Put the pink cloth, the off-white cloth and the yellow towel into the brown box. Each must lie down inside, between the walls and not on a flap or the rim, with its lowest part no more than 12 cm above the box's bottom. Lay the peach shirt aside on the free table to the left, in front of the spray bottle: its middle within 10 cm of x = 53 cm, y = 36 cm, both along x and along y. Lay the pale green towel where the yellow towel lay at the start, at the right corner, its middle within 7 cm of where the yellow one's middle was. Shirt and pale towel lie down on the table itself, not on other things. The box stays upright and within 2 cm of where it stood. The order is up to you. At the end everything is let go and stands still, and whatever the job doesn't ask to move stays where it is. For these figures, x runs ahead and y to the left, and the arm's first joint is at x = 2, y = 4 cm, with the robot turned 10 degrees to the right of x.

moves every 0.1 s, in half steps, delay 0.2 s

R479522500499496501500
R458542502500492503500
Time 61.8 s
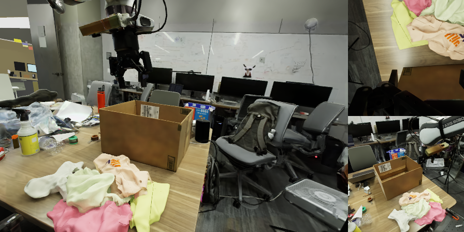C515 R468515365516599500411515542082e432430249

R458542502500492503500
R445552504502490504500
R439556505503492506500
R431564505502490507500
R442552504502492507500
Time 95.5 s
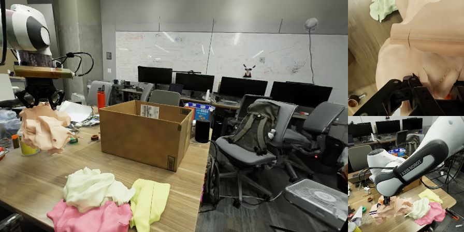C515 R378548380500600503432502427029e427434280

R412502502494498497490
R424500501494498497490
R424514501493498499490
R426526501493498499490
R421538501
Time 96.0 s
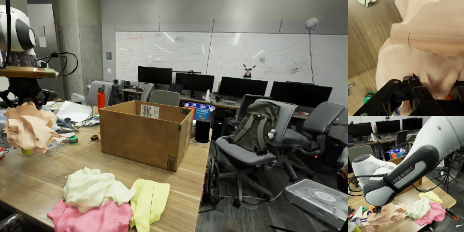C515 R363550381500600503433502426029e425437288

R435532501
R445546501
R456558504
R458572505
R465562506
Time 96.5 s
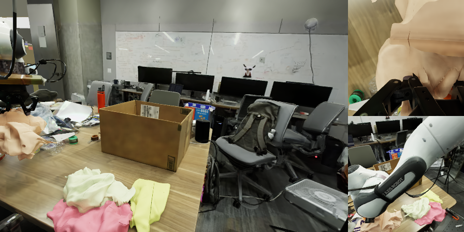C515 R351558381500600501433501425029e422442297

R475568507
R485572508
R490580508
R493566505
R493562505
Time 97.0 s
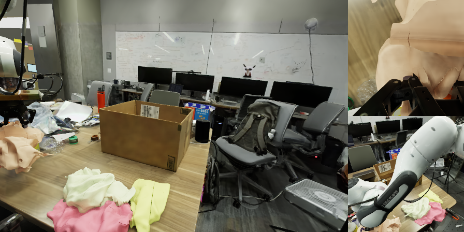C515 R347572381500600500433500425029e419449305

R494552503
R495544506
R496536504
R496530504
R497520503
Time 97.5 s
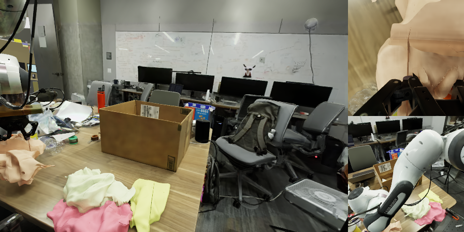C515 R346586381500600499433500426029e417454311

R497514503
R497510506
R497512503
R499516501
R499514499
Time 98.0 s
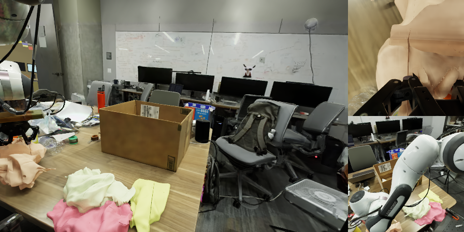C515 R346589381500600500433500426029e416457313

R500516497
R500518494
R501516493499498499525
R501514490499498499525
R501514490499498499525
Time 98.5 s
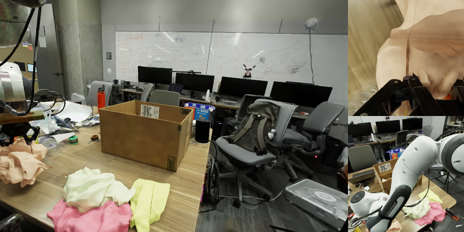C515 R346590383500600501433500426029e416458314

R501510490499500499518
R501502496500500500509
R501496499
R500494500
R501494499
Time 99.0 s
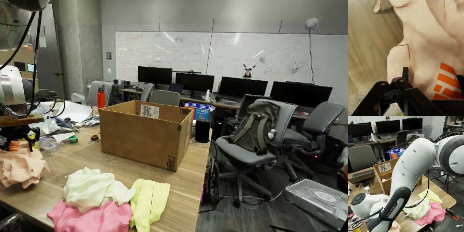C515 R346593381500600500433500425054e415459315

R501494499
R501494499
R501494499
R503494497
R504494498
R503494497
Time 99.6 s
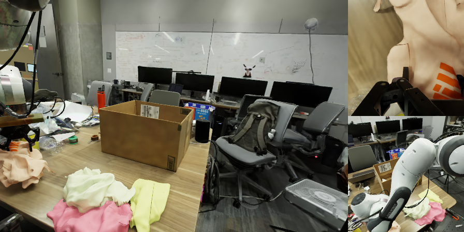C515 R346593382500600500433500425053e415459315

R503496497
R504498496
R504500496
R504502496
R503502497
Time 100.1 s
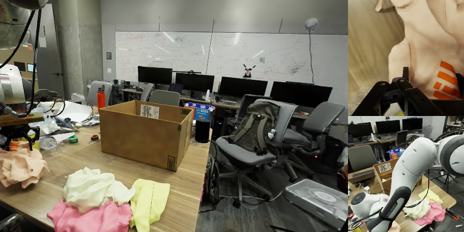C515 R346592382500600501434500425053e415458314

hold
hold
hold
hold
hold
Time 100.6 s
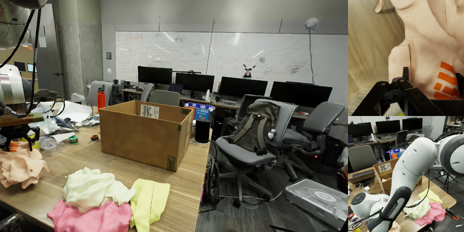C515 R346592381500600501434500425053e415458314

hold
R500470500
R500438500
R503394497
R505360491
R543360479496506499500
R579374469496512499500
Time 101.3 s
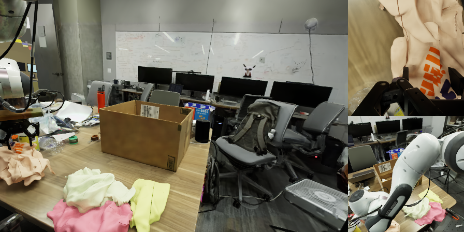C515 R346585383500600502432501426053e416454311

R606424460494514500500
R614466457494516500500
R611496455494516500500
R576506463496510502500
R569508468497510503506
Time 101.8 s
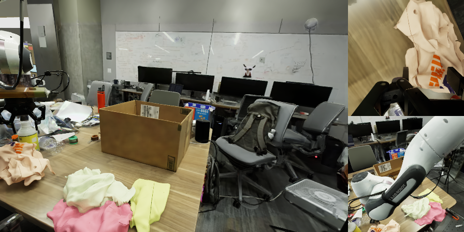C515 R360567380501600501424502434053e423443298

R568506472499510504506
R579506475499512504505
R566502481502510504500
R571502481502510504500
R573502479502512504500
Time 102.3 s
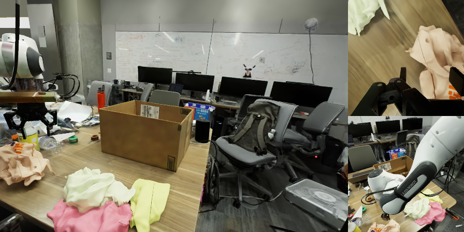C515 R375569374502600499418501443060e426438291

R582504477502514504500
R567502482500508503500
R570502482500508503500
R571502481502510504500
R580504480502514504500
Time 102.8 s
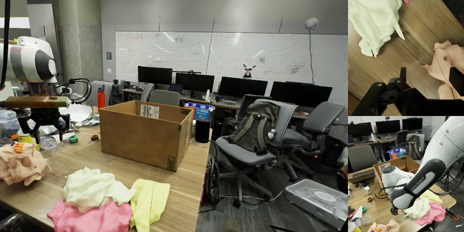C515 R389571370502600499412501453060e429435285

R564504485503510503500
R567504485503510503506
R569504484503510503506
R580506480502512504505
R564502485500508503500
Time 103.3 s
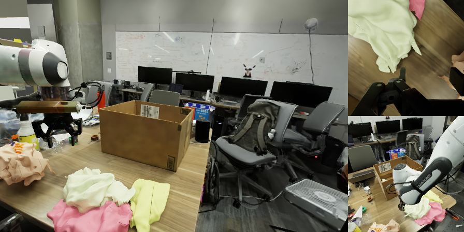C515 R403573367502600499407501462063e430434280

R569502486500508503500
R570504485503510503500
R578506485503512503500
R565504488503508503500
R567504488503510503500
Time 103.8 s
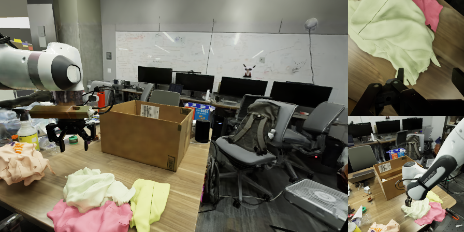C515 R418575363501600499404501473066e432432276

R570504488503510503500
R581506484501512501500
R566506489500508503500
R569506489500510503506
R572506489503510503506
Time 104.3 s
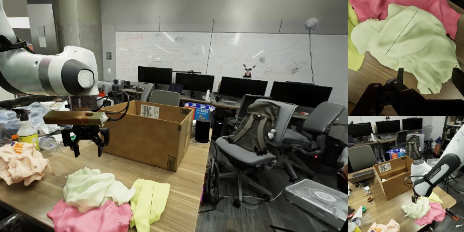C515 R432576359502600499401501483066e434432273

R581508487503512503500
R567506491503508503500
R569506489501510501500
R573506490501510501500
R583508489501512501500
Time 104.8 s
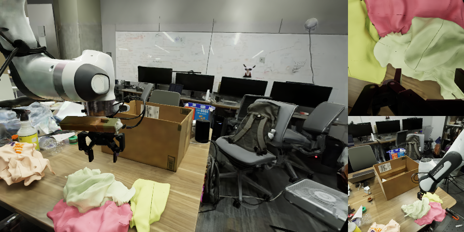C515 R446578355501600499400501494072e436432272

R569508492501508501500
R573510490501508501500
R576512490501510501500
R584514490501510501500
R573514493501508501500
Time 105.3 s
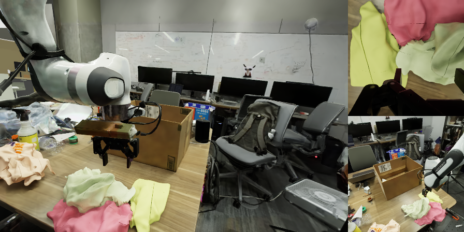C515 R459579351501600499400501505072e439432272

R566516495501506501505
R557518500500504500505
R550518502499502501505
R545518503499500501500
R543516506500500500500
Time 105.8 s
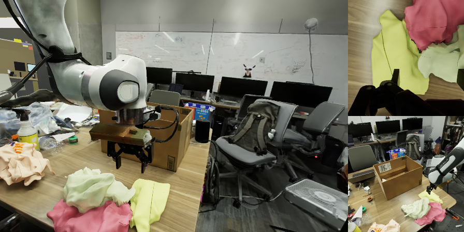C515 R472580348501600500401501515077e441432272

R539514511
R536514514
R533514514499496501500
R533514514
R535514515499496501500
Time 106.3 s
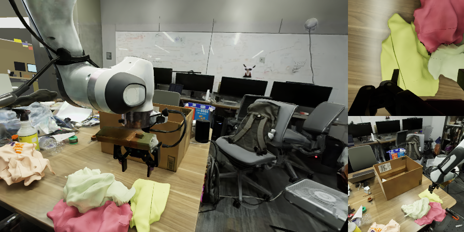C515 R477581346501600500402501520078e443432272

R531514517
R525512517
R518512519500494500500
R515510519500494500500
R515510519500494500500
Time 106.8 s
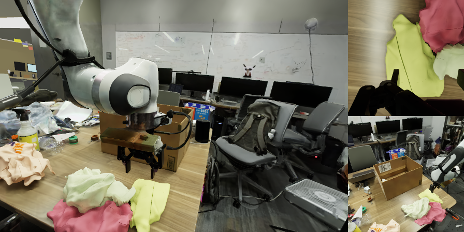C515 R479581345501600500402501521078e444432273

R515510519499494501500
R514510518499494501500
R509510514
R503506508
R497502503
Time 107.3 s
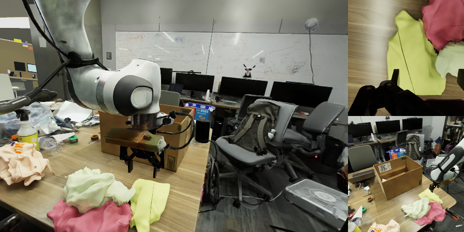C515 R482582347500600500402500519078e445433275

R494498500
R496496499
R497494497
R498494496
R498494496
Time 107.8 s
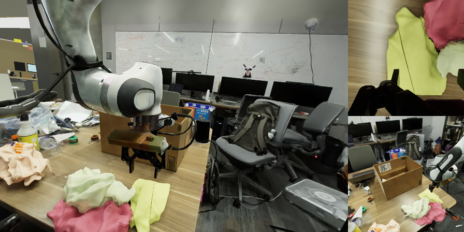C515 R481583348500600500402500518078e446434276

R498494496
R498494496
R498494496
R498496496
R497496494
R497498494
R497498494
R497500494
R497500494
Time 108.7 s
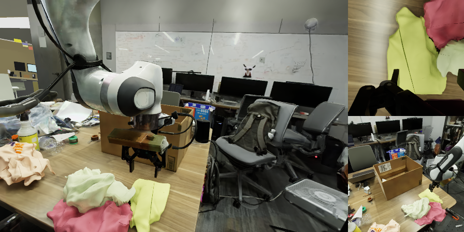C515 R482583348500600500402500518078e446433276

R497502497
hold
hold
hold
hold
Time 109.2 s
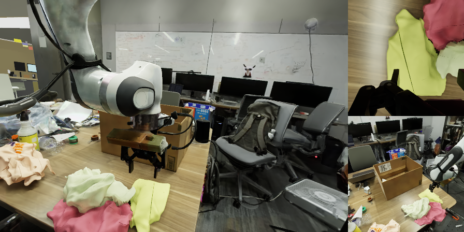C515 R481583347500600500402500518078e446434276

R500530503
R499560504
R500578506501504499500
R502602507
R505614510
R508618510
R509600511
R512590514
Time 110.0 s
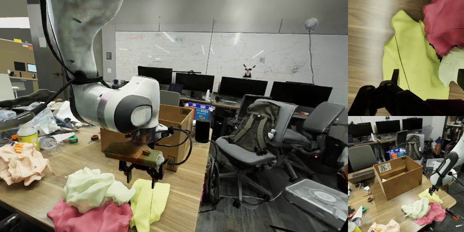C515 R480594346500600500402500520078e451437284

R514578518
R514570521
R512564519
R511558518
R512548516
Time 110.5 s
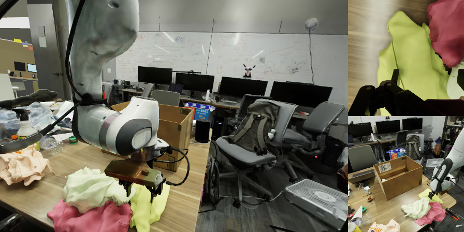C515 R480606345499600500402499520078e457444294

R511544515
R511540515
R512540514
R511540512
R511538512
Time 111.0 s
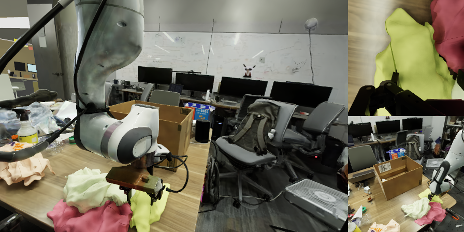C515 R480611346499600500402499520078e460447298

R511536512
R511530512
R511526512
R511524512500500497460
R511522512500500497460
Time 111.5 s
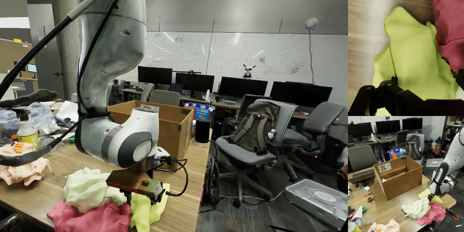C515 R480614346499600500402499520078e461450301

R509522511500500497460
R508520510500500497460
R505516507500500497460
R502508504501500499460
R500508503500500500460
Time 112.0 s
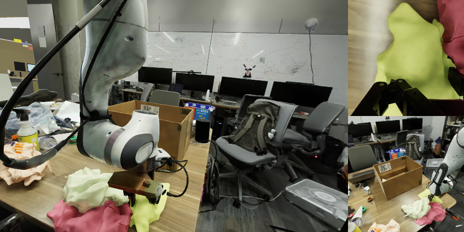C515 R481616347500600500402500520055e461451302

R497512500500500500460
R493514499499498501460
R493514499499500501460
R494514497499500501460
R494514497
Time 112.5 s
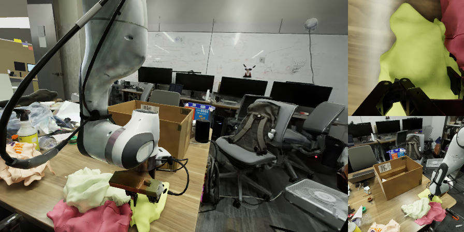C515 R482615348501600500402501520048e461450302

R494514497
R494514497
R494514497
R494514497
R494514497
R494514497
R494514497
R494514497
R494514497
R494514497
R494514497
R494488497
R494462497
R494416500
R493372502
R489332506501500501490
R487356499
R484348494
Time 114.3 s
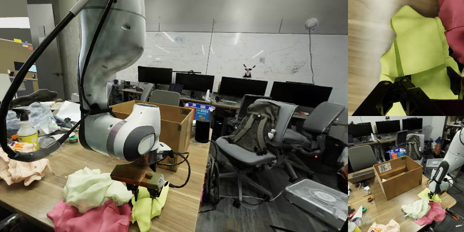C515 R483608350501600500402501520048e458447298

R480346493503504503490
R477334501503504503490
R478322510506502503490
R478318515506502503490
R478316521507502501490
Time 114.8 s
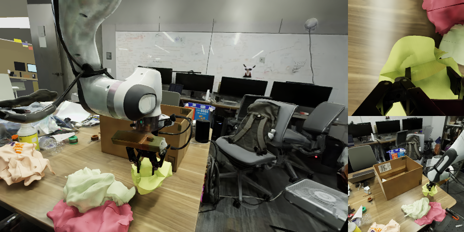C515 R482583356503600503402502522048e448435281

R476320524507502501490
R473326530507502504490
R472330534507502504490
R477338549507502504490
R481346563507502504490
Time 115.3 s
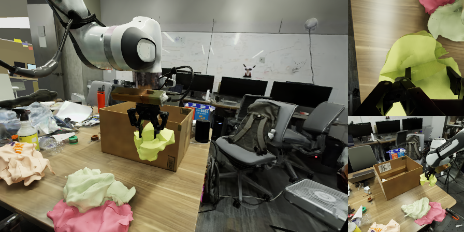C515 R482552364505600509403503523048e437430264

R485366586507502504490
R490382604507502504490
R493414607506502505490
R497444605503502506490
R501466600503502506490
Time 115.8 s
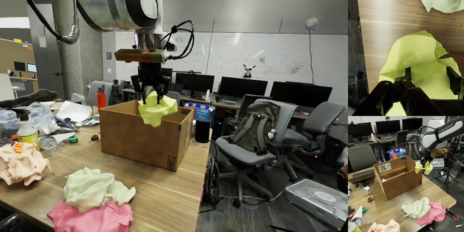C515 R482526379507598516403503525048e435430261

R501480576
R503486578
R506488580500498503490
R508486590
R504488573499498501490
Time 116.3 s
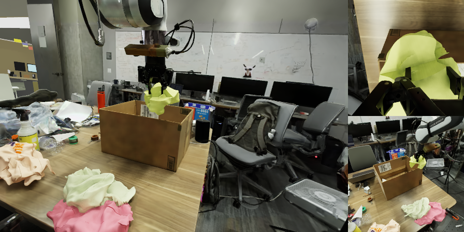C515 R484520397507598521404501527047e441432272

R505490578501498501490
R507492582
R509490592501500501490
R505490578
R507494582501498501490
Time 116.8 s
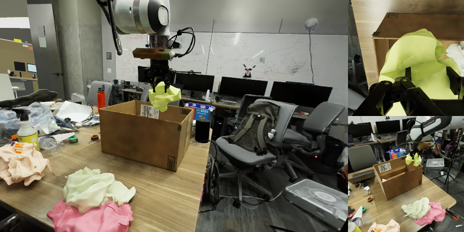C515 R487520410508597523404501528047e445436283

R509494583
R512494591501498501490
R508492577
R507502579501500501490
R508508580
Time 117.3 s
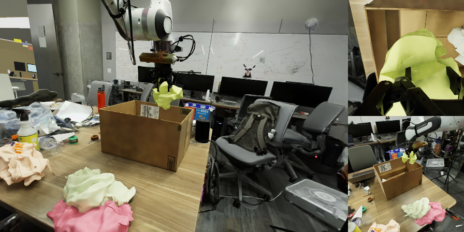C515 R490521426509596526404501528047e450442294

R510514587
R510512573499498501490
R511526569
R512538567
R512548567
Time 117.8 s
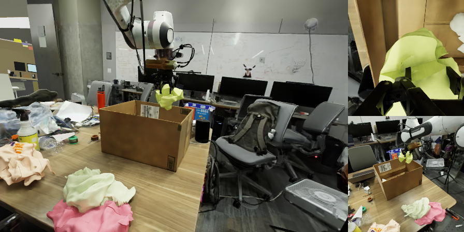C515 R492525440510595528404501529047e454451306

R510536555
R508546545
R509554535
R509564532497500503490
R508550526
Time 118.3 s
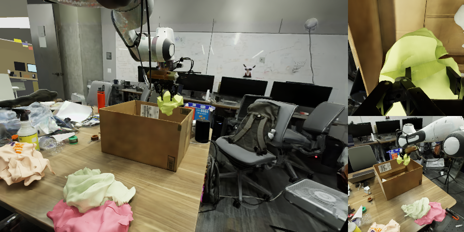C515 R493536450509596528404501528047e456462316

R507556522499500501490
R507560517499500501490
R505568512497500503490
R503554511
R505558510499500501490
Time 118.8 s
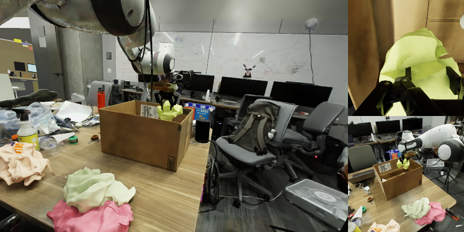C515 R494551452508597525404501529047e458470321

R505560510499500501490
R506570508497500500490
R506554508
R505558510499500501490
R505562510499500501490
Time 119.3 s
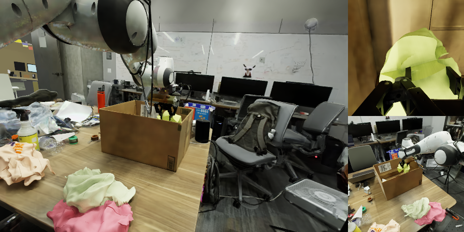C515 R494567453507597522404501529047e459478325

R506570508497500503490
R508556510
R508552512
R508542512500498500490
R506534511
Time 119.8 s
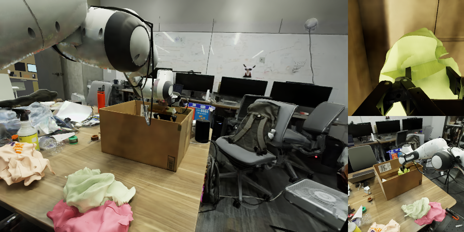C515 R494582452506598519404501529047e460486328

R506528511
R506520511501500501490
R509508511
R510502509
R509500508
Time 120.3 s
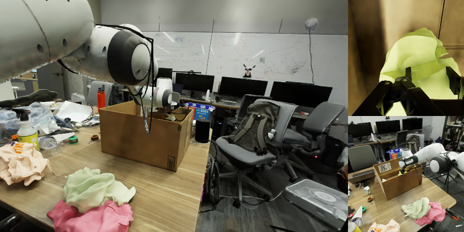C515 R493591452506598518404501529047e460492330

R508500510501500501490
R506504508
R506504505
R507508501
R508510500497500503490
